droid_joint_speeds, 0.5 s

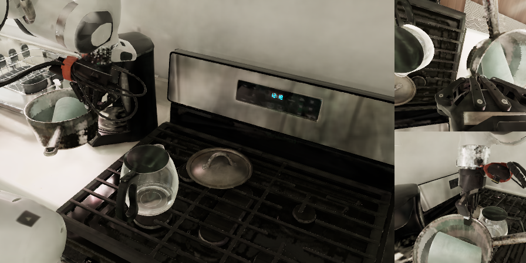R joints 9 -11 10 -136 17 125 -2, 436 197 239, -6 21 -97, -18 96 22, 6. Camera -208 -478 778, 72 41 -55, 49 -87 0

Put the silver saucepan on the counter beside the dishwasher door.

[0.06, 0.21, 0.07, -0.05, 0.03, 0.24, -0.11, 1.00]
